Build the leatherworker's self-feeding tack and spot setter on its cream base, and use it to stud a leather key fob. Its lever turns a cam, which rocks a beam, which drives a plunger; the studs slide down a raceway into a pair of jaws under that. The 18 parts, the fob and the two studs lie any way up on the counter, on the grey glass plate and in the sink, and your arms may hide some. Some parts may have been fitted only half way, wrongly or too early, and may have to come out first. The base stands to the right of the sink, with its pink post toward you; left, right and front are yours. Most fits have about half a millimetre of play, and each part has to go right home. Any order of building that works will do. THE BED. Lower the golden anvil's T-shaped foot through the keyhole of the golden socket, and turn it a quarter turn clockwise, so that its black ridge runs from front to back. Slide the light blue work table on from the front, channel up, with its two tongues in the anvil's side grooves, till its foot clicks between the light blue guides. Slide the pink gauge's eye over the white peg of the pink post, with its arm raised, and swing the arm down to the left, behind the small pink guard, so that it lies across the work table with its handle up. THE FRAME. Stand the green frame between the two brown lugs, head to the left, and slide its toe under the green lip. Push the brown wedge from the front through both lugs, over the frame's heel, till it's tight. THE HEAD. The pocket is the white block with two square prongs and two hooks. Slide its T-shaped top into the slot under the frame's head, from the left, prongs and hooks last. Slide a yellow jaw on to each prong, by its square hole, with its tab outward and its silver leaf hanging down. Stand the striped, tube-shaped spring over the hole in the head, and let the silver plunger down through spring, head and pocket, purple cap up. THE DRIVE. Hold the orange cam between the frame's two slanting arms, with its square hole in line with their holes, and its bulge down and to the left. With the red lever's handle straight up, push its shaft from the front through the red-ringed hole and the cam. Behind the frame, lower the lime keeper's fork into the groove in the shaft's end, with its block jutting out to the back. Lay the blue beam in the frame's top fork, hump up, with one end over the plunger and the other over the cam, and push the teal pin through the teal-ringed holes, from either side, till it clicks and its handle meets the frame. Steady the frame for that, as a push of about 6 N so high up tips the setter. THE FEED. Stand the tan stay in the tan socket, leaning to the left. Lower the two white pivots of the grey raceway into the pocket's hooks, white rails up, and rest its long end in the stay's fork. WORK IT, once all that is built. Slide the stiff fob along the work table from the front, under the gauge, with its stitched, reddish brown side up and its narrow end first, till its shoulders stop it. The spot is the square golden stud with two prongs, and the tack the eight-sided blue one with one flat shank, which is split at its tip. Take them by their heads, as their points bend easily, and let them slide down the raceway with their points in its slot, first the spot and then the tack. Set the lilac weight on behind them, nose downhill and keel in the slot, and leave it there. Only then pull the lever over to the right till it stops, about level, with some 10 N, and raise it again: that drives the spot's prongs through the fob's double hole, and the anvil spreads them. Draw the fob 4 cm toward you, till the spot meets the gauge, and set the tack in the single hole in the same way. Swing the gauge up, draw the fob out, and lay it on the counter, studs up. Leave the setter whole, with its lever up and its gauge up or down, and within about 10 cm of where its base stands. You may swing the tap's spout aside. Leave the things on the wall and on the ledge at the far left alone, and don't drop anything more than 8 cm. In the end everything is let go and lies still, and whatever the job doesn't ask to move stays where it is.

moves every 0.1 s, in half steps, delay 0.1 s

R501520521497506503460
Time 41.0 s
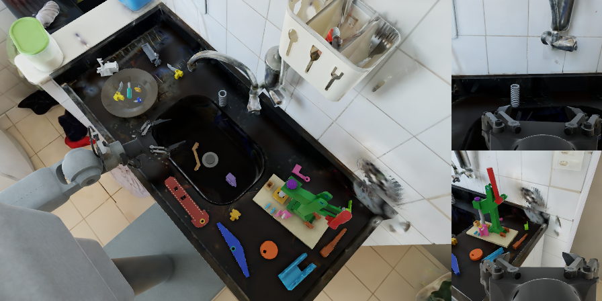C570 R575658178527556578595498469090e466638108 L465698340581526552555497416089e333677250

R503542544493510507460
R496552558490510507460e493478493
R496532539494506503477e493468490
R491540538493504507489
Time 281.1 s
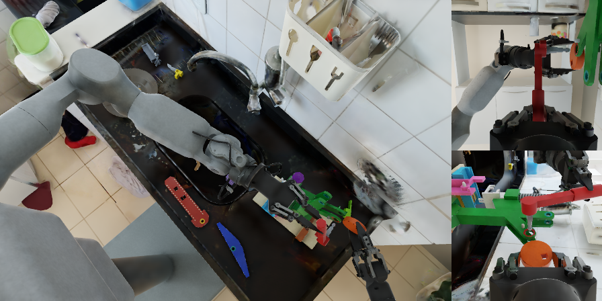C570 R579673265481510598493401509054e540599165 L556653260575487435566500575019e423635343

R494504508
R494504508e497504491
R496504504e496504490
hold
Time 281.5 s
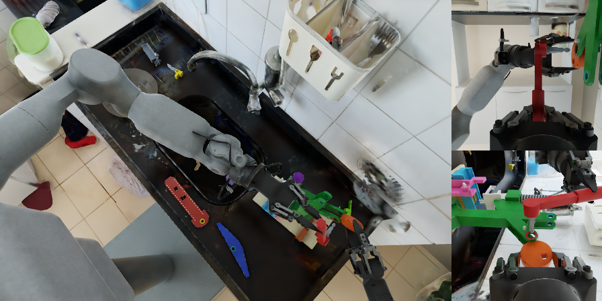C570 R578674267481510598493401509054e540600165 L556653260575487435566500575020e423635343

hold
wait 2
R493506507
R487512512
R480516516
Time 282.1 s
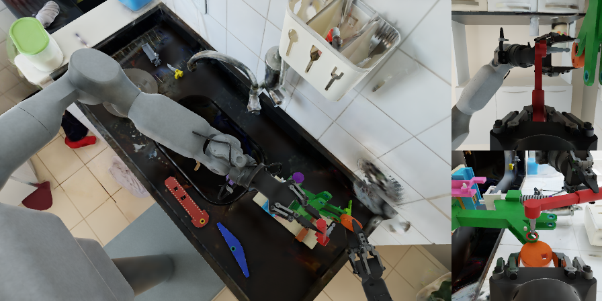C570 R577675267481510598493401509054e540600164 L556653260575487435566500575020e423635343

R479518519
R487510512
R488510511
R488510511
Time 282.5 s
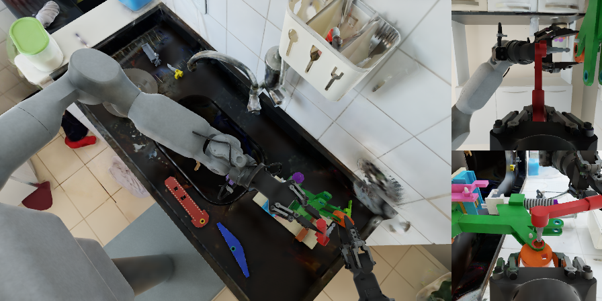C570 R575678269481510598493401509054e540601166 L556653260575487435566500575020e423635343

R485512511
R491506508
R493504507
R491506508
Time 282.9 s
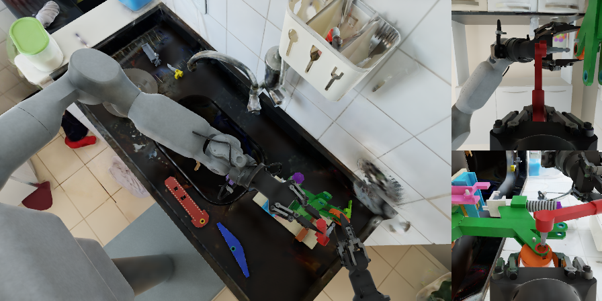C570 R573679271481510598493401509054e541602166 L556653260575487435566500575020e423635343

R491508508
R490508510
R491506508e499504496
R494504505e499504493
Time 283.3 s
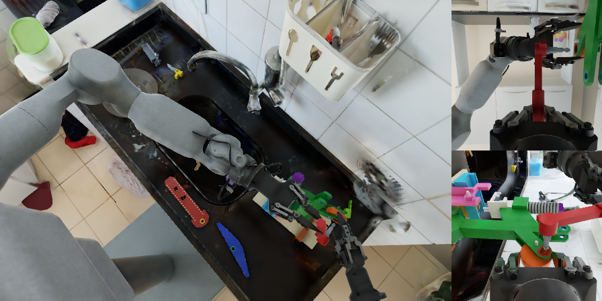C570 R571681272481510598493401509054e541602167 L556653260575487435566500575020e423635343

hold
hold
hold
hold
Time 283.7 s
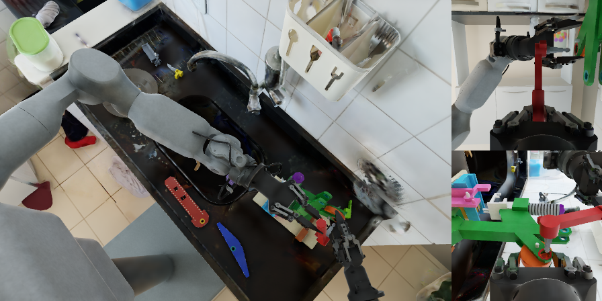C570 R571681273481510598493401508054e541603166 L556653260575487435566500575020e423635343

L503502503
L504502504
L507502507503498500490
L507500507e489522497
L508500509e487528495
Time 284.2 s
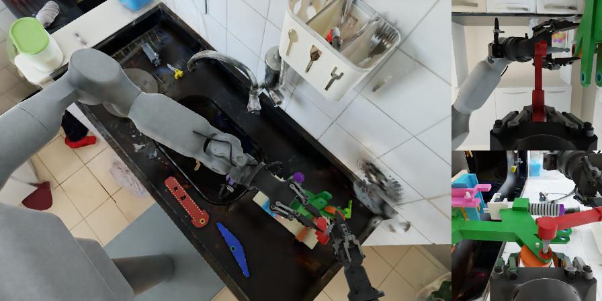C570 R571681273481510598493401509054e541603166 L556654261575488435566499575020e423636343

L508500514
L511500515
L509498513
L511500512e497518494
